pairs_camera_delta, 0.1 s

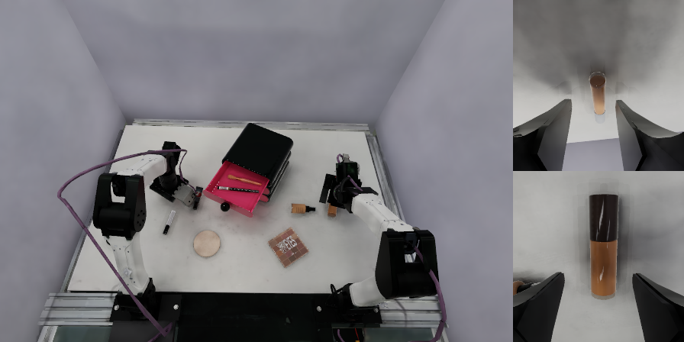R 285 106 980, 13 0 99, 96 23 -13, 65. L -359 63 1042, -18 46 87, -47 73 -49, 46. Camera 938, 3 -55 -84

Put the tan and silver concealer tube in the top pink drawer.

R: position x=+0 y=+0 z=+0 grip=+1 | L: position x=+0 y=+10 z=+7 rotation rx=-1.5 ry=+0.2 rz=-0.6 grip=+1
